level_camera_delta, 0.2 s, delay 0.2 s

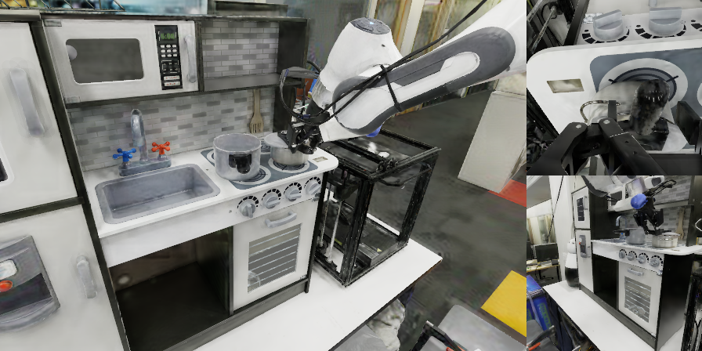R 120 324 749, -21 88 42, -90 0 -44, 58. Camera 916, 2 48 88, 100 -4 0

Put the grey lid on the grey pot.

R498499503500500500499
